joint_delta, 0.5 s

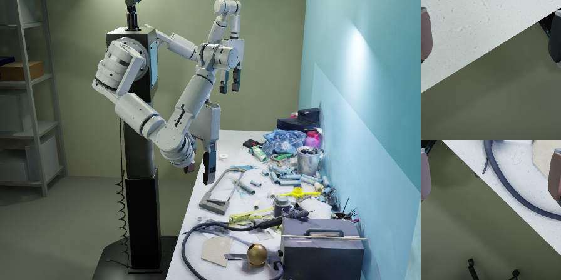R joints 151 -53 60 106 -103 136 13, 287 -457 236, -5 0 -100, 60 -80 -3, 101. L joints -150 -73 113 -106 -70 148 -23, 444 434 344, -6 -4 -100, -65 -75 7, 102. Torso joints 362. Base. Camera 319 -1850 884, 1 94 -34, 100 -1 0

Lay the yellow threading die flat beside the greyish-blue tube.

B525500506
